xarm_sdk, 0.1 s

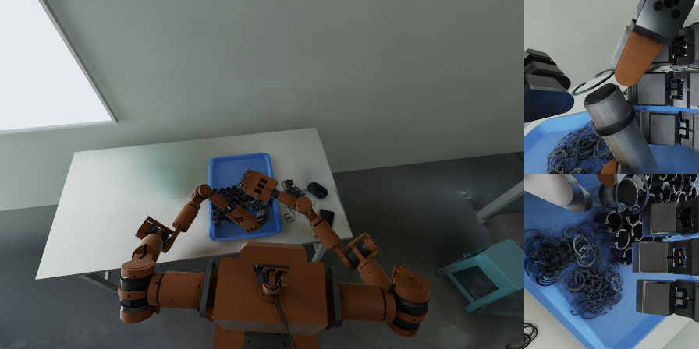R 542 108 137, 11 -11 -99, -97 -24 -9, 34, tips -132 -55 130, -138 -98 127, -109 -120 126, -87 -145 113. L 540 106 66, 98 -18 -11, -15 -97 20, 25, tips -135 63 126, -130 103 123, -96 118 121, -72 141 109. Camera -166 12 1399, 56 4 -83, 6 -100 0
right.set_servo_cartesian([542.1, 107.8, 137.3, -175.0, -7.7, -76.9])
right.set_gripper_position(252)
right.move_thumb(-132.3, -54.5, 130.0)
right.move_index(-138.4, -98.2, 127.3)
right.move_middle(-108.8, -120.4, 126.1)
right.move_ring(-86.7, -145.4, 113.4)
left.set_servo_cartesian([540.0, 105.9, 66.2, 118.9, -76.9, 51.5])
left.set_gripper_position(173)
left.move_thumb(-134.6, 62.6, 125.9)
left.move_index(-130.5, 102.6, 123.3)
left.move_middle(-95.6, 118.0, 120.7)
left.move_ring(-71.5, 141.5, 109.2)

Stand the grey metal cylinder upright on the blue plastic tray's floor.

right.set_servo_cartesian([540.9, 107.7, 135.1, -175.4, -7.4, -76.7])
right.set_gripper_position(244)
right.move_thumb(-132.1, -54.4, 130.2)
right.move_index(-138.3, -98.1, 127.4)
right.move_middle(-109.0, -120.5, 126.2)
right.move_ring(-86.7, -145.5, 113.4)
left.set_servo_cartesian([540.1, 106.1, 66.2, 118.9, -76.9, 51.5])
left.set_gripper_position(170)
left.move_thumb(-134.5, 62.5, 126.0)
left.move_index(-130.5, 102.7, 123.6)
left.move_middle(-95.8, 118.3, 120.8)
left.move_ring(-71.6, 141.6, 109.2)
